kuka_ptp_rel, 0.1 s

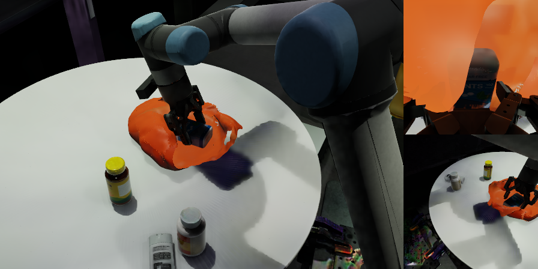R joints -200 -57 81 -94 -100 -26, 596 -124 32, -37 -5 -93, 13 -99 0, 75. Camera 156 560 736, 39 -64 -66, -85 -52 0

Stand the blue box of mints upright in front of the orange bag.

PTP_REL {A1 -0.01, A2 0.09, A3 -0.05, A4 -0.04, A5 0.00, A6 -0.01}
GRIP(75.0)
